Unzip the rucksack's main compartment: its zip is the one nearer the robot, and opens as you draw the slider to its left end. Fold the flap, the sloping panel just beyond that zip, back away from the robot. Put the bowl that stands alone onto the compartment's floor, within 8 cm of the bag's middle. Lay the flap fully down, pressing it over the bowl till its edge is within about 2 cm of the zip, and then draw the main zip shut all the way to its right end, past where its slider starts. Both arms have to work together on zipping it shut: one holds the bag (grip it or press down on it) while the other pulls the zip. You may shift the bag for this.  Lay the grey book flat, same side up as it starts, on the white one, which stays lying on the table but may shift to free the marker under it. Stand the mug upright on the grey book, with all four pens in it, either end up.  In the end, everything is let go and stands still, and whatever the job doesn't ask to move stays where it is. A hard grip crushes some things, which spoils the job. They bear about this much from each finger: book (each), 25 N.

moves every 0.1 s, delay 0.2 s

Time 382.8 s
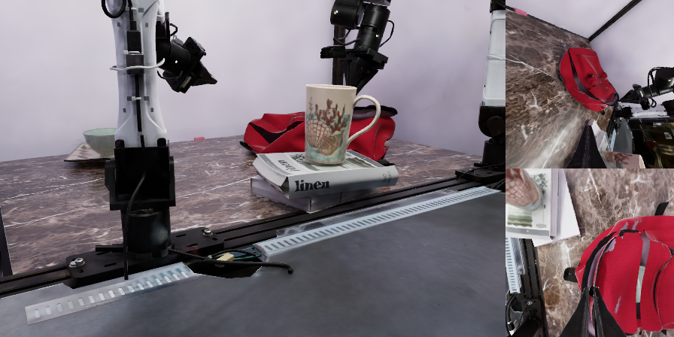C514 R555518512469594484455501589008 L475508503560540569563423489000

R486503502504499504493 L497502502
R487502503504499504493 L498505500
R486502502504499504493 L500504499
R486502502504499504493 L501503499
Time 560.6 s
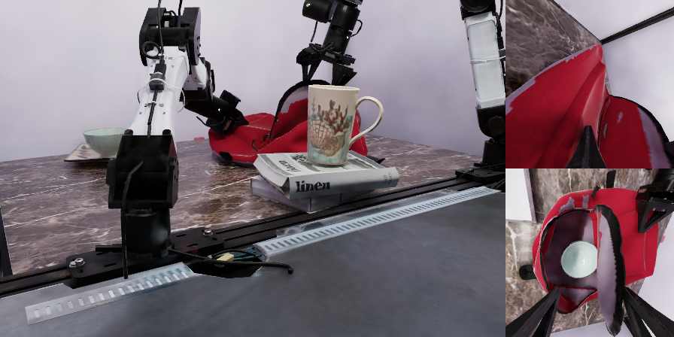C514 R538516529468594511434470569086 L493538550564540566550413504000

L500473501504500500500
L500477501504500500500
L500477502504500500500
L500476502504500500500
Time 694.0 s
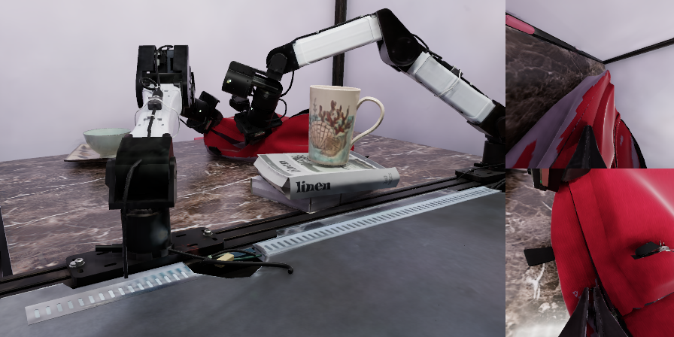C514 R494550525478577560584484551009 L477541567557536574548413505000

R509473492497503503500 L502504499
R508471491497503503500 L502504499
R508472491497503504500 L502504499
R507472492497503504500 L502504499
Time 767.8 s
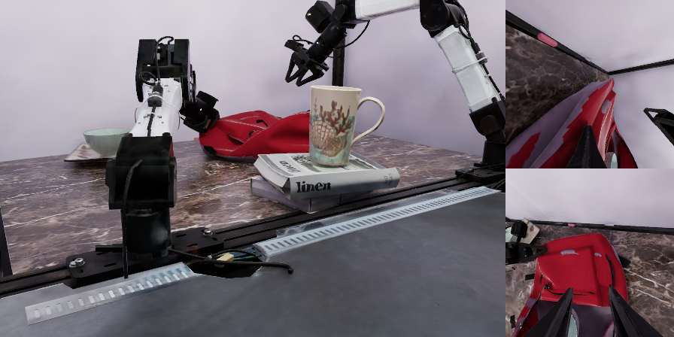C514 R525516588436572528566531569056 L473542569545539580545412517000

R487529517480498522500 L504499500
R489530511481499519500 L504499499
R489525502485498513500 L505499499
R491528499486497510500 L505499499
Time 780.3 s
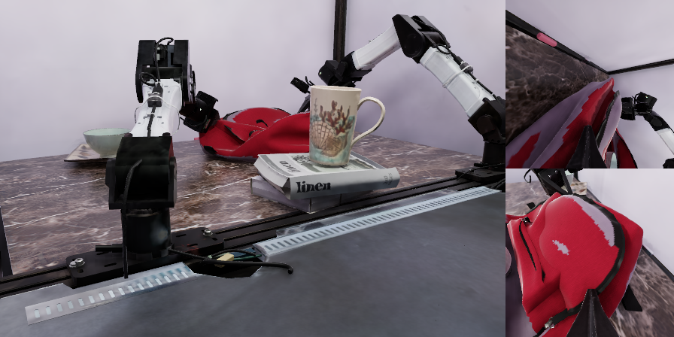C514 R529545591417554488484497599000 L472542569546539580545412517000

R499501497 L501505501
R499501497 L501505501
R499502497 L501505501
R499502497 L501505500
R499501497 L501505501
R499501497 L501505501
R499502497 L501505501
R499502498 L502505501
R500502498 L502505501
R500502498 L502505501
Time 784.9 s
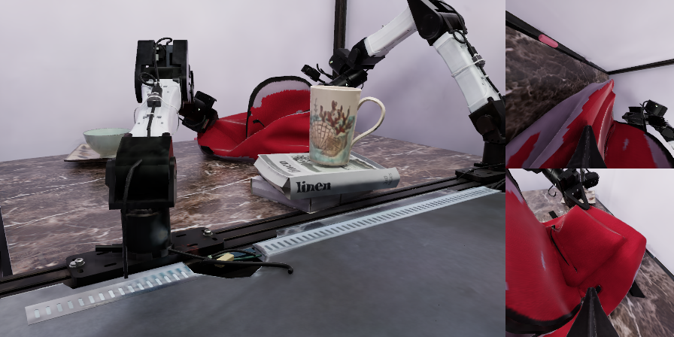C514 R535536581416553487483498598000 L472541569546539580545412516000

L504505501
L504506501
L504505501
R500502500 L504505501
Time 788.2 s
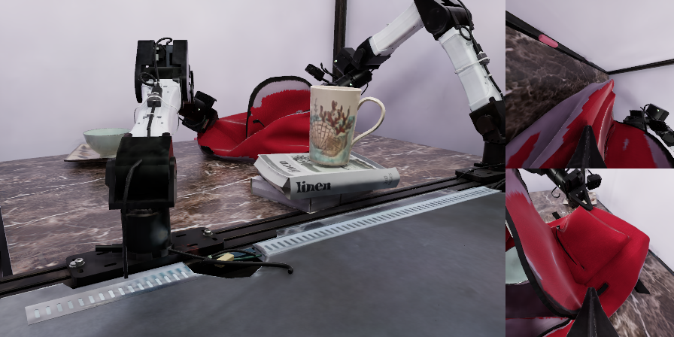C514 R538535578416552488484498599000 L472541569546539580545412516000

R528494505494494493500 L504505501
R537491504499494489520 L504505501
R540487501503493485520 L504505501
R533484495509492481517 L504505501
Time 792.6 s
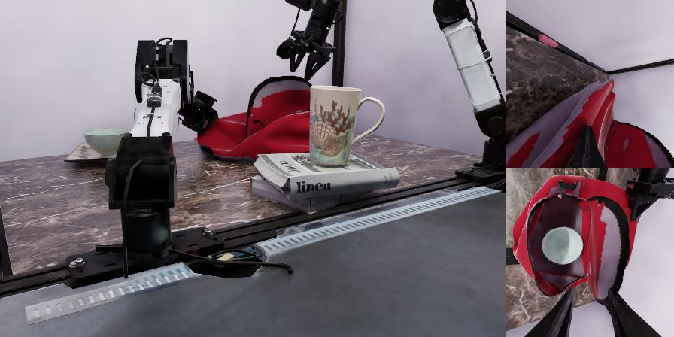C514 R528508543468590531436456563048 L472541569546538580545412516000

L504505501
L504505501
R488496509504499505500 L504505501
R477491519507499509500 L504505501
R469489525510499512500 L504505501
R466494529510499512500 L504505501
R467500530509499511500 L504505501
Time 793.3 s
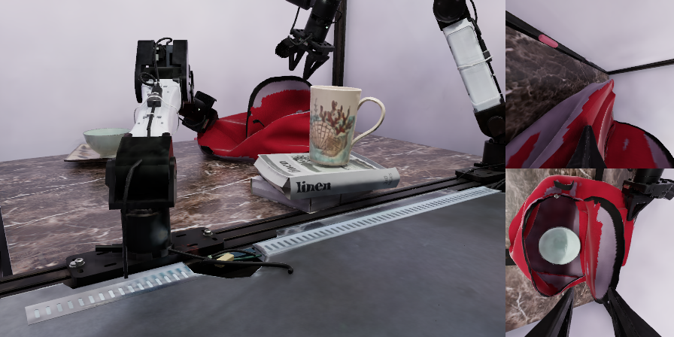C514 R525507545465587533438451562048 L472541569546538580545412516000

R474508527507499509500 L504505501
R479514523505500507500 L504505501
R492520516503500503500 L504505501
R502526510500500498500 L504505501
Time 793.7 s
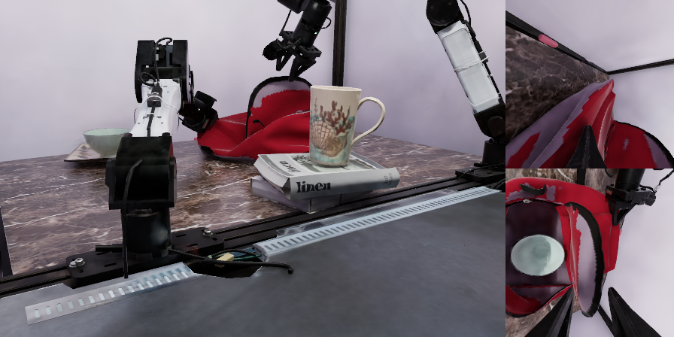C514 R517509549458583538442444559048 L472541569546538580545412516000

R507527505499500496500 L504505501
R506516506 L504505501
R508510504499500498495 L504505501
R509506502499500498495 L504505501
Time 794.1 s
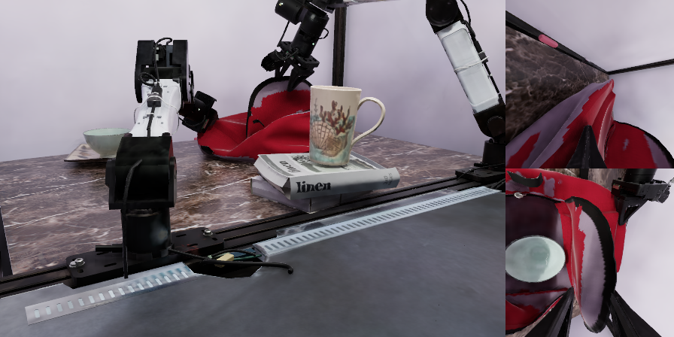C514 R518517549462585536440448560047 L472541569546538580545412516000

R511504501498500497495 L504505501
R513505499498500496495 L504505501
R515505497497500496495 L504505501
R514505497497500496495 L504505501
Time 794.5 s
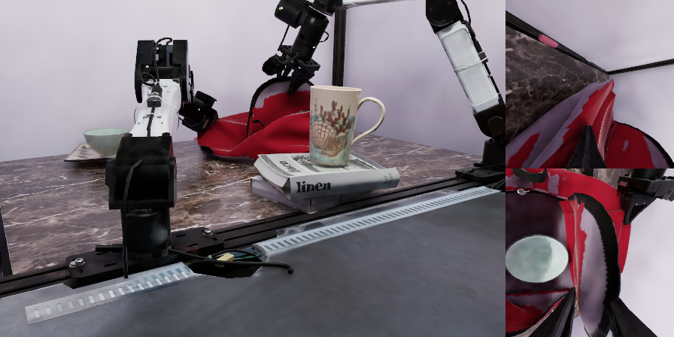C514 R519517549463586535439449560041 L472541569546538580545412516000

R514503496496500496495 L504505501
R514500495495500496495 L504505501
R512499497496500497495 L504505501
R508497499497500498495 L504505501
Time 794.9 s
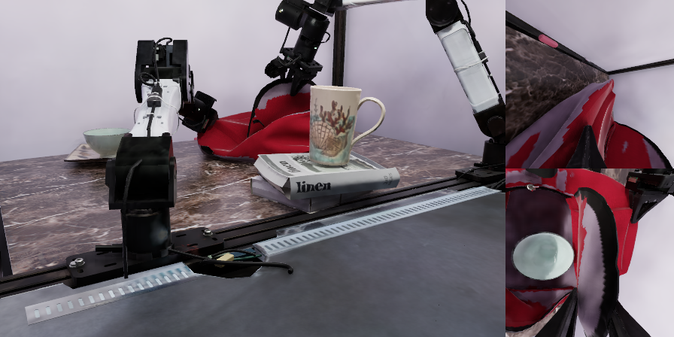C514 R521519547467588534437453561034 L472541569546538580545412516000

R504495500498500500495 L504505501
R502494501498500501495 L504505501
R502497502498500501495 L504505501
R502498503498500501495 L504505501
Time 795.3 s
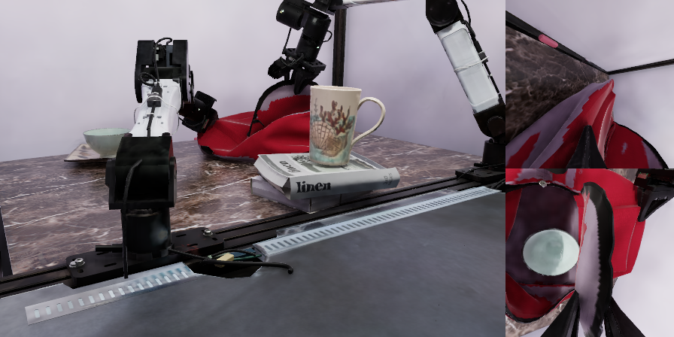C514 R523519547469589533435455562028 L472541569546538580545412516000

R501498502498500501495 L504505501
R501498502499500501495 L504505501
R501498502500500501495 L504505501
L504505501
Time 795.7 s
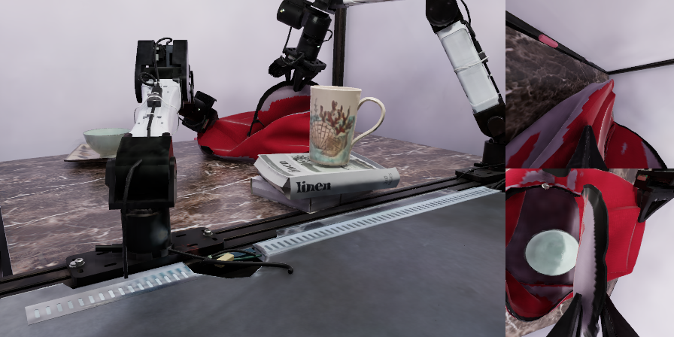C514 R523518547469590531436456563021 L472541569546538580545412516000

L504505501
L504505501
L504505501
R500500500500500500495 L504505501
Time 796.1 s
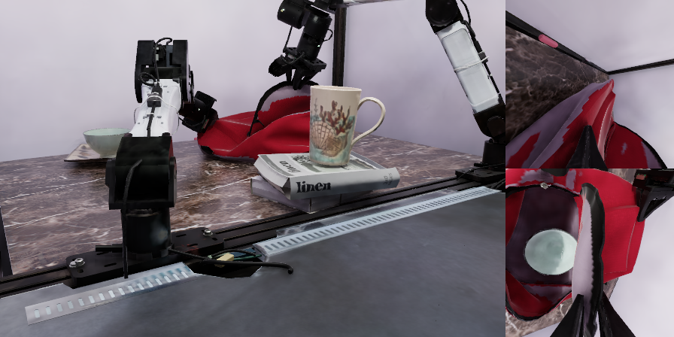C514 R523518547469590531436456563019 L472541569546538580545412516000

R500501500500500500495 L504505501
R500501500500500500494 L504505501
R500501500500500500495 L504505501
R500501500500500500495 L504505501
R500501500500500500495 L504505501
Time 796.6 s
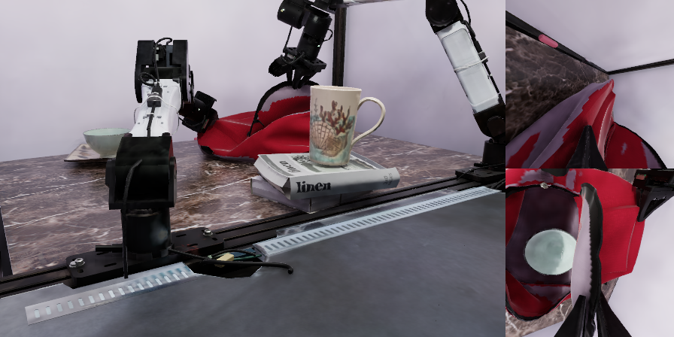C514 R523518547469590531436456563014 L472541569546538580545412516000

R500501500500500500507 L504505501
L504505501
L504505501
L504505501
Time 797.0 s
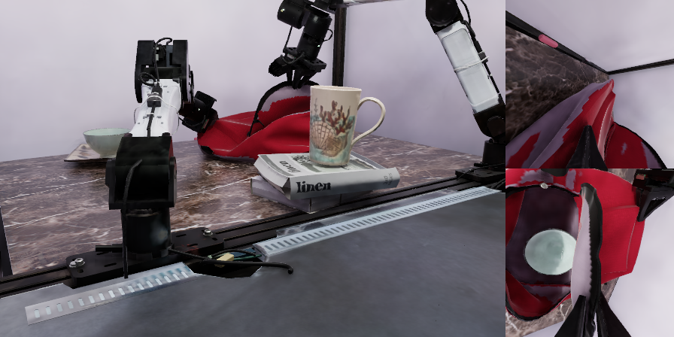C514 R523518547469590531436456563014 L472541569546538580545412516000

L504505501
L504505501
L504505501
L504505501
L504505501
L504505501
L504505501
L504506501
L504505501
R503498499500500499500 L504505501
R507496497499500497500 L504505501
R506492497499500498500 L504505501
R504488497500500499500 L504505501
R503483498 L504505501
R502479498500500500500 L504505501
R502480498 L504505501
R501484499 L504506501
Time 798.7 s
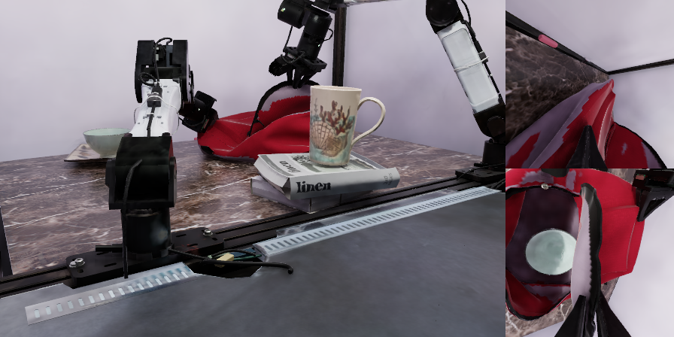C514 R523517547469590530436456563014 L472541569546538580545412516000

R501486499 L504507500
R501487499 L504507500
R501487499 L504507500
R501487499 L504507500
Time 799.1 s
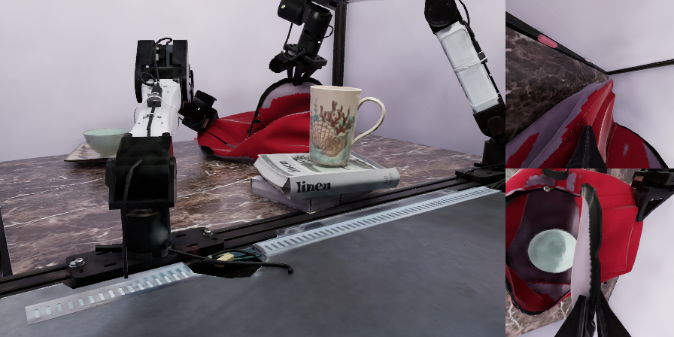C514 R524516547469590530436457563014 L472541569546538580544412516000

R500488499 L504507500
R499492500 L504508500
R499496500 L504508500
R498500501 L504508500
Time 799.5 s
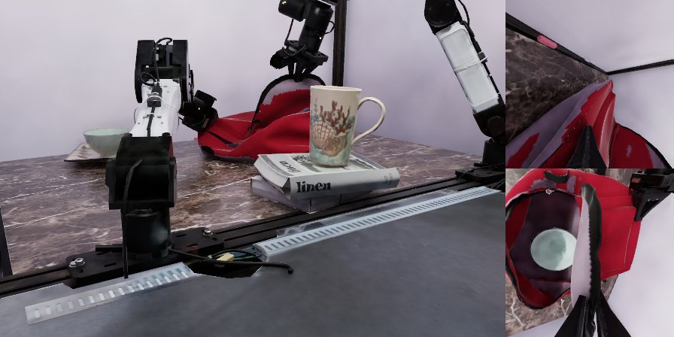C514 R524513546469590530436457563014 L472541569546538580544412516000

R498501501 L504508500
R498501501 L504508500
R498501501 L504508500
R498501501 L504508500
R498501502 L504508500
R498501502 L504508500
R498501502 L504508500
R498501501 L504508500
R498501501 L504508500
R495499501503500504500 L504508500
R493497501504501508500 L504508500
R492496501507502511500 L504508500
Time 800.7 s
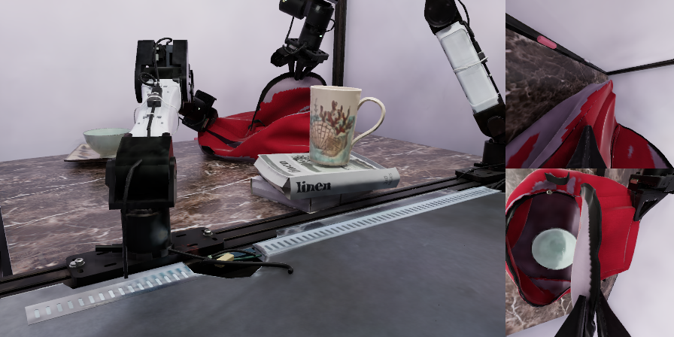C514 R524513546469590530436457563014 L472541569546538580544412516000

R493488499509501513500 L504508500
R496483496510501515500 L504507500
R499481494511501516500 L504507500
R504486490511501514500 L504506500
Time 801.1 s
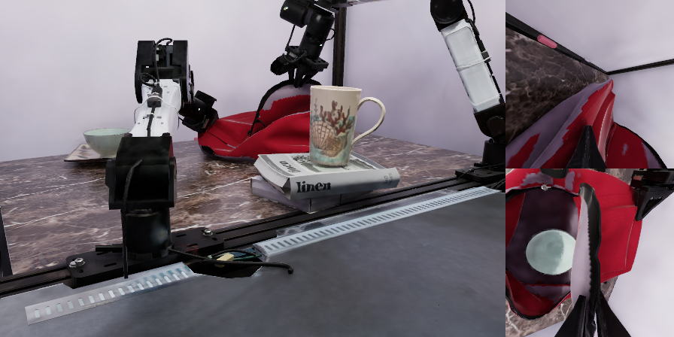C514 R524518546466588533438452562013 L472541569546538580545412516000

R506489489509500511500 L503506500
R507490489507500509500 L503506500
R508492489506500506500 L503507500
R509493489505500505500 L503506500
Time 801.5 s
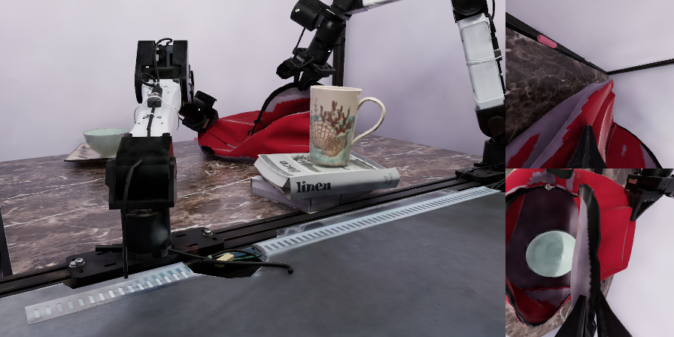C514 R527519544459582539442443558013 L472541569546538580545412516000

R509494489504500504500 L503506500
R510495489503500502500 L503506500
R511496489 L503507500
R512497488 L503506500
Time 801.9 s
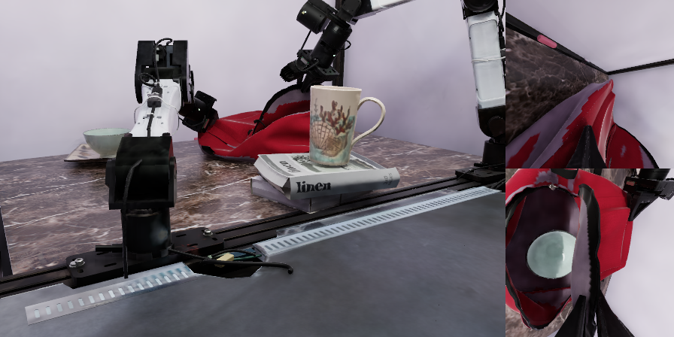C514 R528520542456579542444439556013 L472541569546538580545412516000

R513499487 L503506500
R513499487 L503506500
R512498489 L503506500
R510496490 L503506500
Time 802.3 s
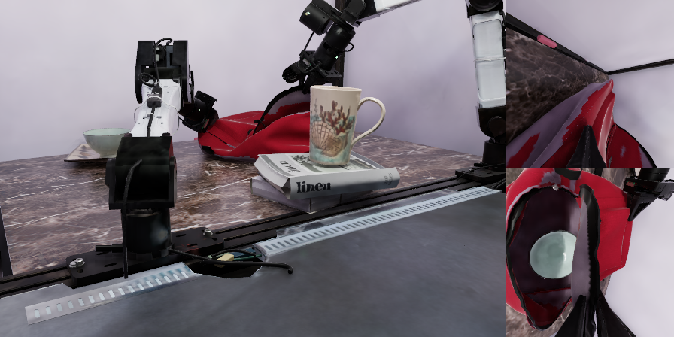C514 R529521541455578543445438556013 L472541569546538580545412516000

R509496491 L503506500
R509496491 L503507500
R509496491 L503506500
R509496492 L503506500
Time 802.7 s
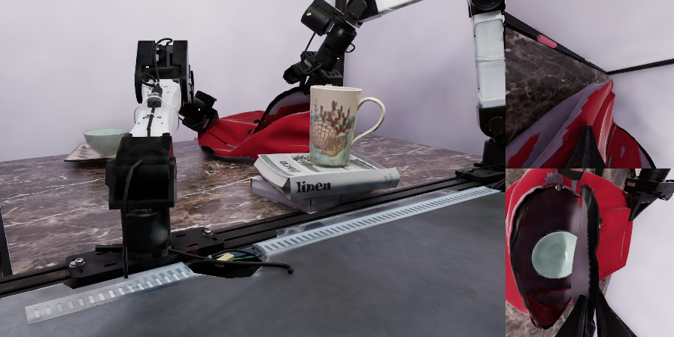C514 R530521541455578543445438556013 L472541569546538580545412516000

R507498494 L503507500
R505500495 L503507500
R504501497 L503507500
R503502498 L503507500
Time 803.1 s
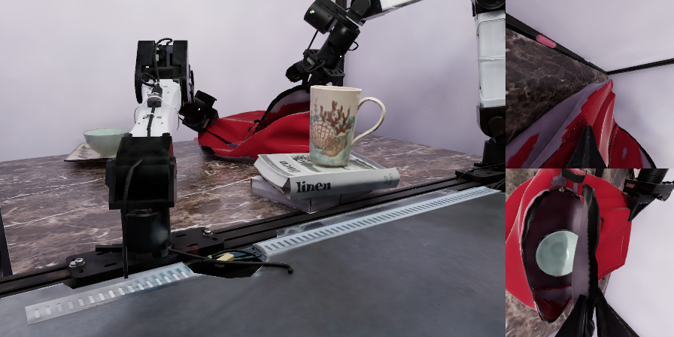C514 R531519539455578544445437555013 L472541569546538580545412515000

R502502499 L503508500
L503507500
L503508500
L503507500
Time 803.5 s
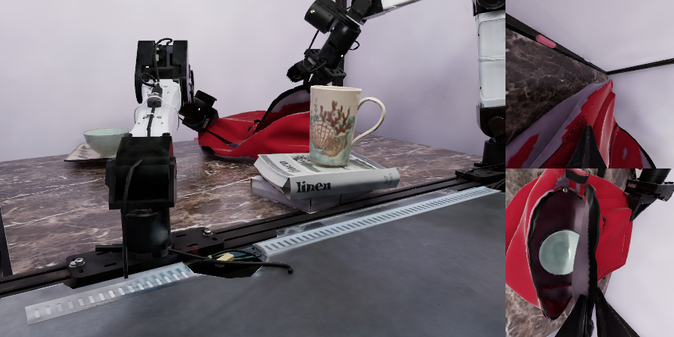C514 R532519539456578543445438555013 L472541569546537580545412515000

R497497502503500504500 L503508500
R493494504506501509500 L503508500
R493493504508501511500 L503508500
R492491505510502513500 L503507500
R493492504510502513500 L503508500
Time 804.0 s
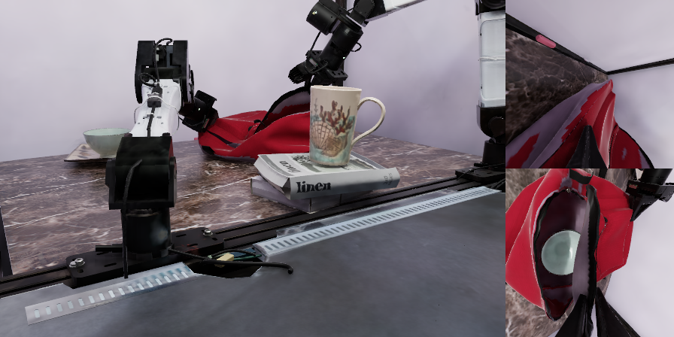C514 R533520538454577545446436554013 L472541569547537580545412515000

R495493503510502513500 L503508500
R497496502509501511500 L503508500
R498498502508501509500 L503507500
R498500502506501507500 L503508500
